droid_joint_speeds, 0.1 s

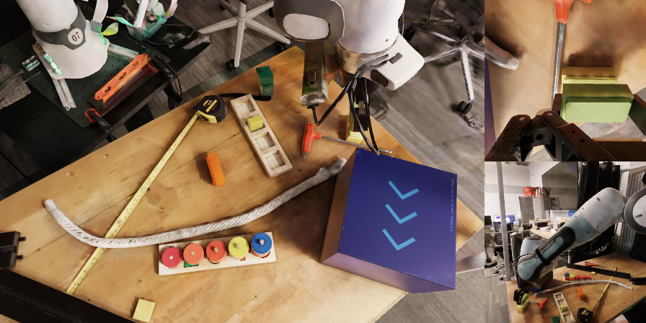R joints 15 37 5 -96 1 147 -15, 696 261 56, 21 13 -97, -53 85 0, 63. Camera 765 -190 602, -30 34 -89, 75 66 0

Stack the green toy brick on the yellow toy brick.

[0.00, 0.04, 0.00, 0.01, 0.00, 0.02, 0.00, 0.72]
